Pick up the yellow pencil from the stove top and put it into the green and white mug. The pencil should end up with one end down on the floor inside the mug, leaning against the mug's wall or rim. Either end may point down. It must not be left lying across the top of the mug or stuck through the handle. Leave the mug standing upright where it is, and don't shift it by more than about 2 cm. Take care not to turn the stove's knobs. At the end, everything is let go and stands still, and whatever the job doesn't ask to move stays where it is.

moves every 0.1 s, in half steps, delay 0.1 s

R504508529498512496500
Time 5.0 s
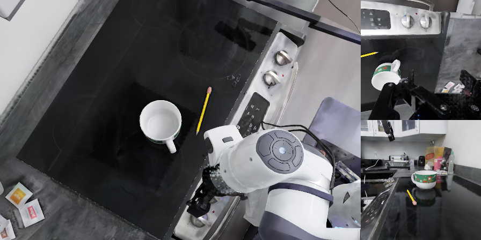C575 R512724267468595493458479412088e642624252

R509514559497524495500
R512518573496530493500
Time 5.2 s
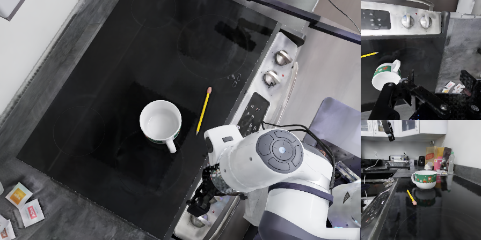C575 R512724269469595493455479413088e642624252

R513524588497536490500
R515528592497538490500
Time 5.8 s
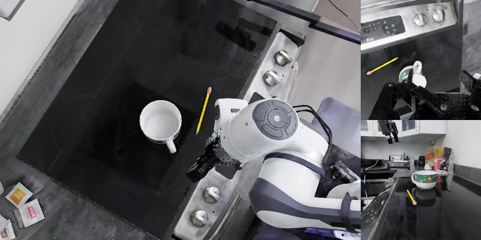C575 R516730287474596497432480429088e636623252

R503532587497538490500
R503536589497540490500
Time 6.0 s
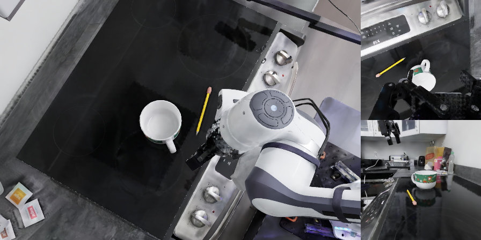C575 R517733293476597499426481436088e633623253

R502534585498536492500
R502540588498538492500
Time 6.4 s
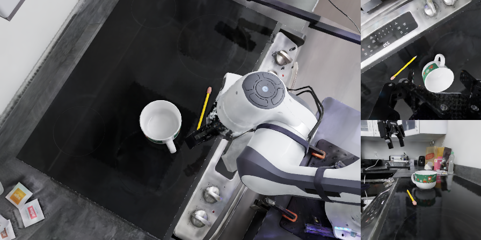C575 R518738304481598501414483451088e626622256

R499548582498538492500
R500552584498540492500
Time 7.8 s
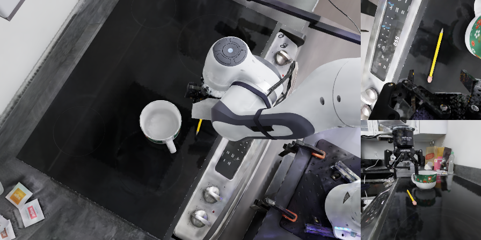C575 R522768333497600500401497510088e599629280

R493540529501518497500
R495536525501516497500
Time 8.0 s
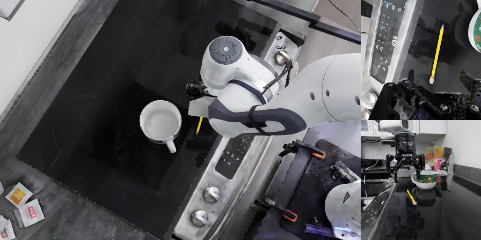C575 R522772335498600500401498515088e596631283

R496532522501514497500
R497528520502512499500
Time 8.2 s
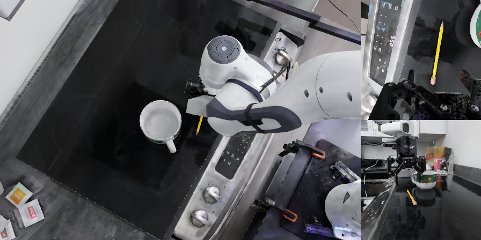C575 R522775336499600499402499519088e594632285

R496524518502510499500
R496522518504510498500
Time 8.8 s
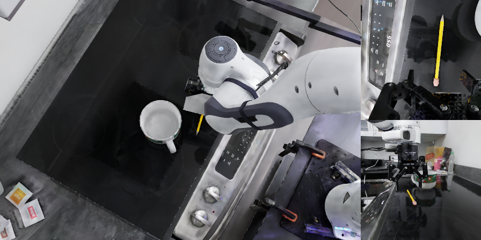C575 R522779338500600499403501524088e591634287

R494506510
R495502507
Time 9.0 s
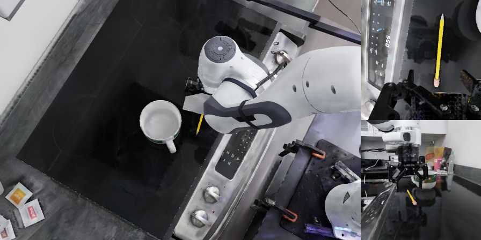C575 R522780339501600499403501525088e591635288

R495500507
R497500506
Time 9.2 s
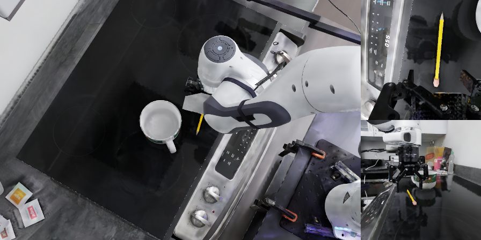C575 R522780339500600499403501526088e590635288

R497500506
R497502504
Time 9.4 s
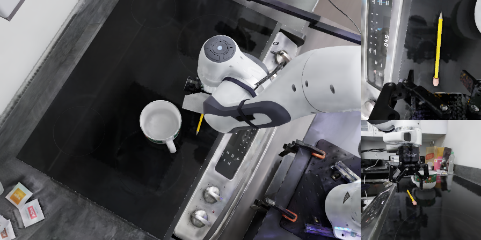C575 R521780340500600499404500526088e590635288

hold
hold
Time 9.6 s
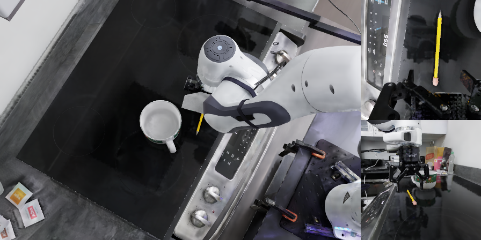C575 R521780340500600499404500527088e590635288

hold
hold
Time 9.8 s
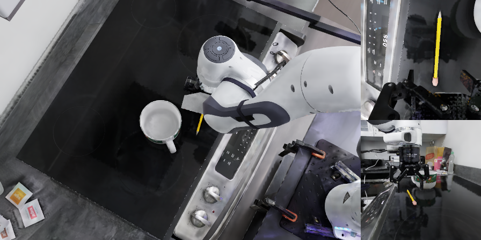C575 R521781340500600500404500527088e590635288

hold
hold
R499510503500500500460
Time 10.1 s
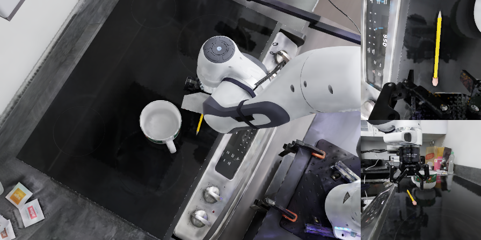C575 R521781340500600500404500527088e590635288

R499520507500500500460
R498526508500500500460
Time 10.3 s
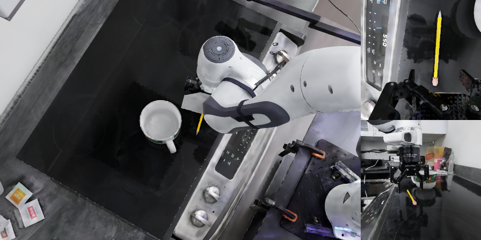C575 R521781340500600500404500527080e590635288

R498528510500500500460
R498526508500500500460
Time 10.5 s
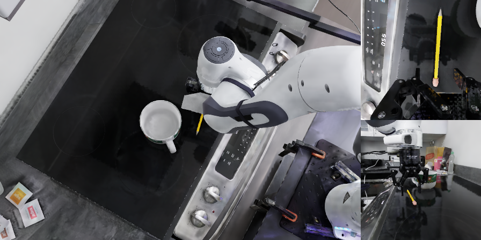C575 R521783340500600500404500527062e589636289

R498524508500500500469
R498522508500500500479
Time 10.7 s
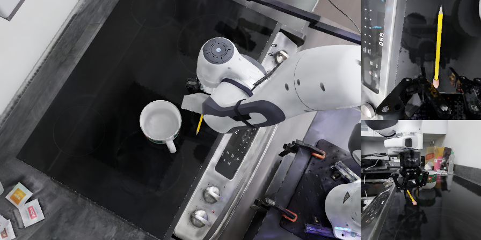C575 R521785341500600500404500527039e587638290

R496520509500500500487
R497514506
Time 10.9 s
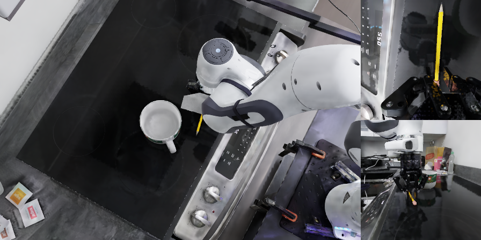C575 R521786341500600500404500527028e587638291

R498510505
R499504503
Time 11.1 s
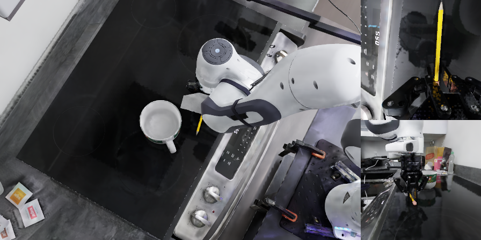C575 R521787342500600500404500527026e586639292

hold
hold
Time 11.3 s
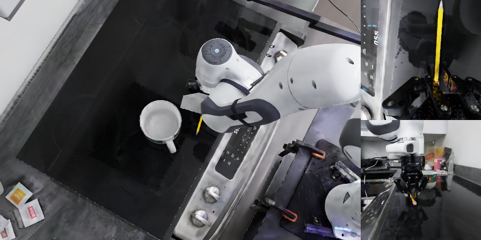C575 R521788342500600500404500527026e586639292

hold
R500500500500498500474
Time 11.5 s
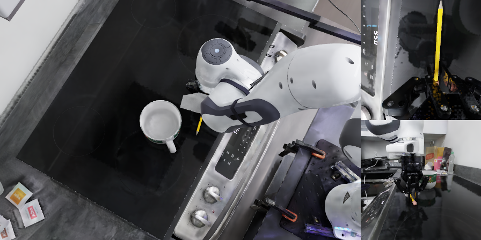C575 R521788342500600500404500527026e586639292

R500500500500498500474
R500500500500498500477
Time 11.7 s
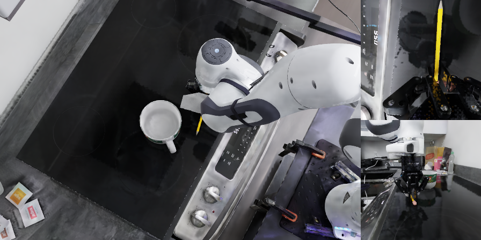C575 R521788342500600500404500527018e586639292

R500500500500500500487
R500500500500500500494
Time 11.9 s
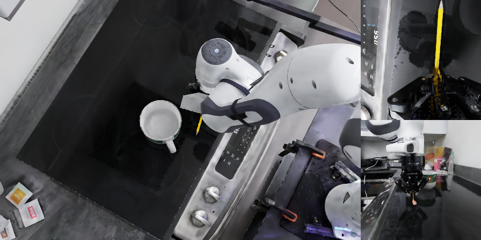C575 R521788342500600500404500527006e586639292

R500500500500500500494
R500500500500500500494
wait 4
R500456500
R497412499
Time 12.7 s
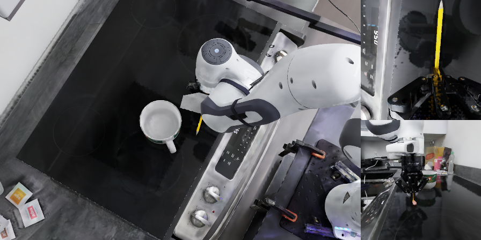C575 R520787342500600500404500527006e586639292

R497368499513500495494
R501334493525500491494
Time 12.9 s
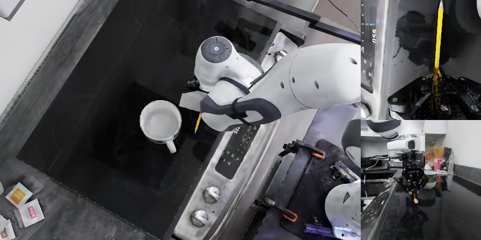C575 R519784344499600502404499527006e587638290

R499318485535502486494
R498318476540504485494
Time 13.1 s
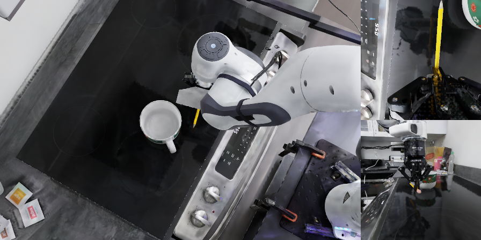C575 R517773346501600509403499525006e591634286

R491328471542504485494
R484338475543506484494
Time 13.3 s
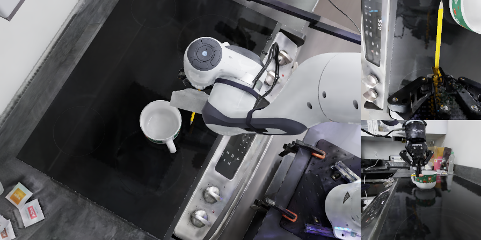C575 R514760345504598520403499524006e596630279

R467374481540506485494
R450406486536508487494
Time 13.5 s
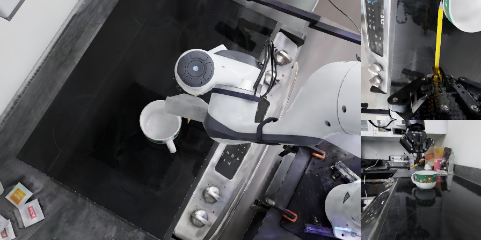C575 R512748343507595531403499524006e600627275

R442436490532508487494
R455462497523506488494
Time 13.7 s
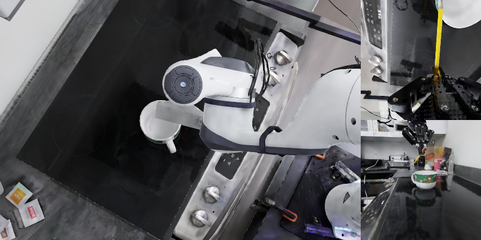C575 R506740341509590542403499525006e600627272

R459490499519506490494
R463508504515506490494
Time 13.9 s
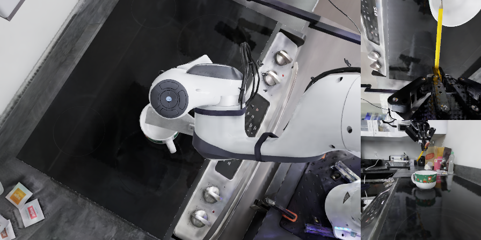C575 R503738341510588546403499524006e598627272

R466516505513506491494
R470516503513506491494
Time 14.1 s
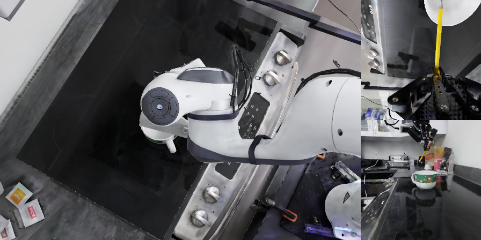C575 R500739341512586549403499525006e595629273

R475512500512506493494
R479508500511506494494
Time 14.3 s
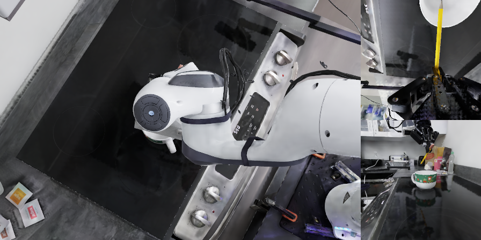C575 R498740341513585551403499525006e592630273

R484504500508506494494
R487502500508506494494
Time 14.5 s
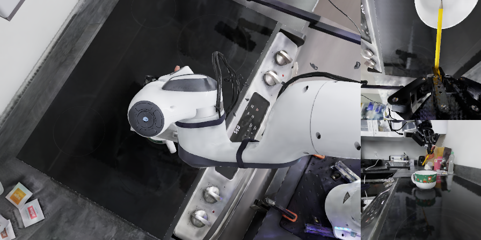C575 R495742341513584553403499525006e590631273

R488502499508506494494
R490502498508506494494
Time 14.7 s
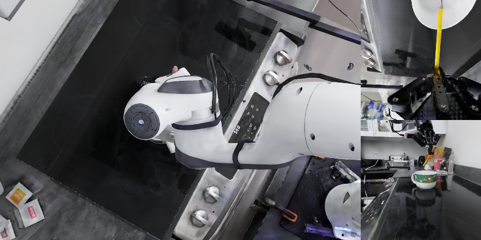C575 R494742341514583554403500525006e588632274

R495500498506504494494
R499498498504504495494
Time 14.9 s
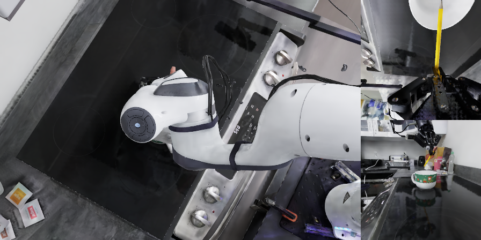C575 R493743341514582555403500525006e587632274

R504496500503504496494
R507494501503506496494
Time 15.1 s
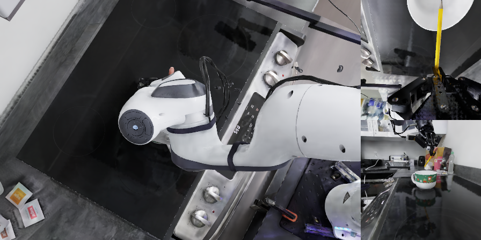C575 R493743341514582556403500525006e586633274

R507494501503506496494
R509494500503506496494
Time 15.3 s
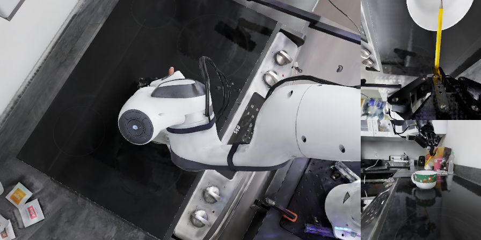C575 R493743341515582556403500525006e586633274

R506496499
hold
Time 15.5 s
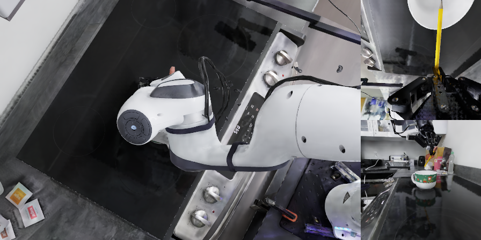C575 R493742341516581556404501527006e586633274

hold
hold
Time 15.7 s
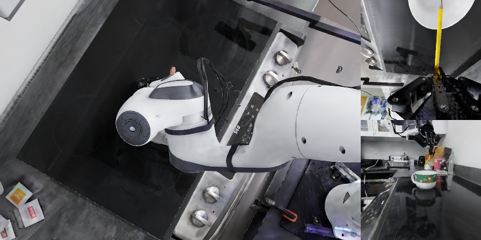C575 R493742340517581556404501527006e586633274

hold
hold
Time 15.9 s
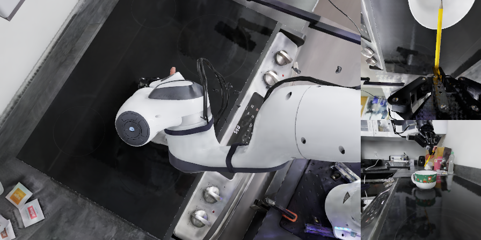C575 R493742340517581556404501528006e586633274

R493524488512498496494
R487548475526498493494
R482568462533500489494
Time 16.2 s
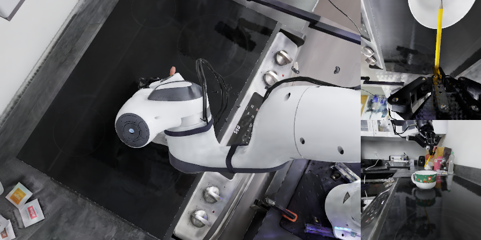C575 R493743341517579559404501527006e585633273

R480578454533500489494
R480568459528500492494
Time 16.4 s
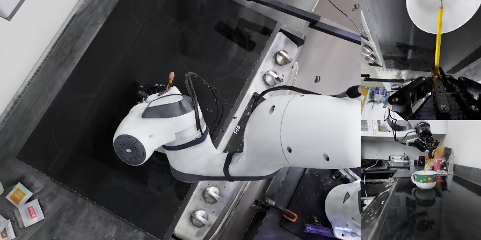C575 R493748338519573565404501527006e581636273

R482554475520500494494
R485540490512500496494
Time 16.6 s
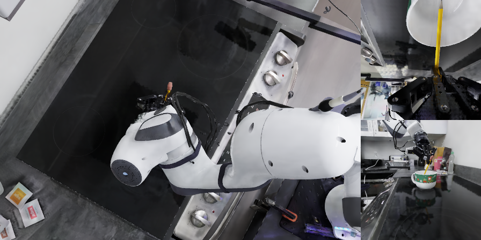C575 R491754334521568571404501527006e576639271

R490530498
R492522502
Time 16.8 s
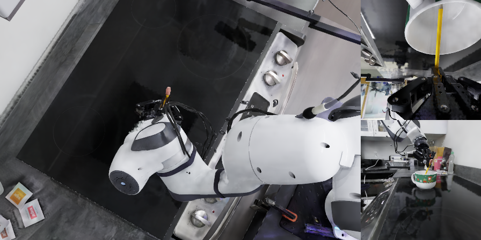C575 R490758333522565573404502527006e573642271

R496518500
R497518499
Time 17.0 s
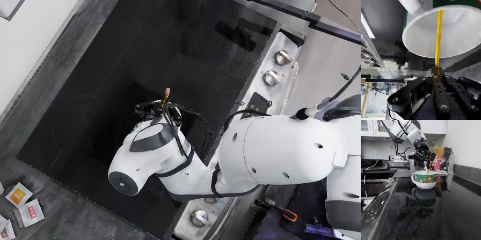C575 R490759333522565573404502528006e572642271

R496518497
R495520496
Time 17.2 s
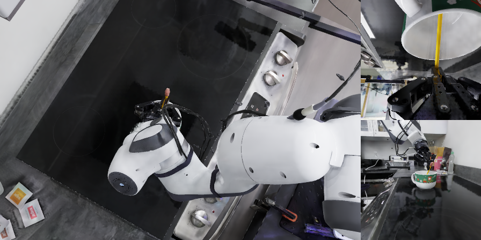C575 R490760333522565573404502528006e571643271

R495518496
R495514496
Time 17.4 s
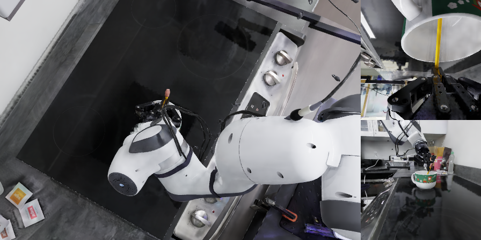C575 R490762333523565573404502528006e570644271

R496508497
R496504497
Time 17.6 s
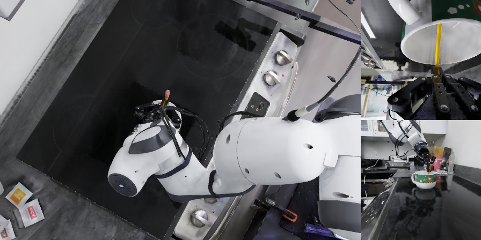C575 R490763333523565573404502528006e570644271

R496502497
hold
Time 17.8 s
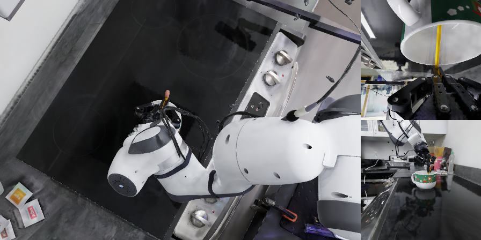C575 R490763333523565573404502528006e569644271

hold
hold
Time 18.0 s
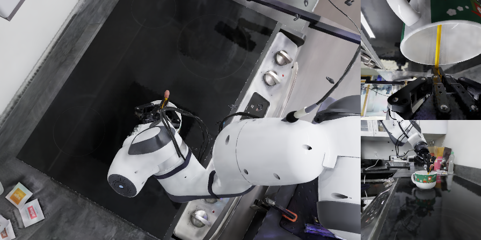C575 R489763333523564573404502528006e569644271

hold
hold
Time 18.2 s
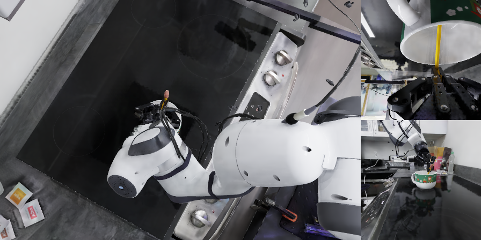C575 R489762333522564574404502528006e569644271

hold
hold
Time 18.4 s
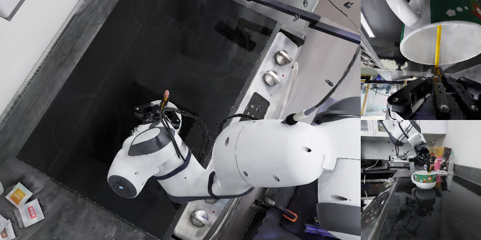C575 R489763333522564574404502528006e569645270

hold
hold
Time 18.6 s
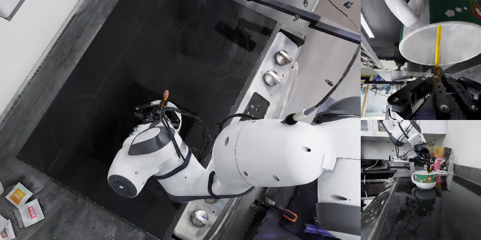C575 R489763333522564573404502527006e569645271

hold
hold
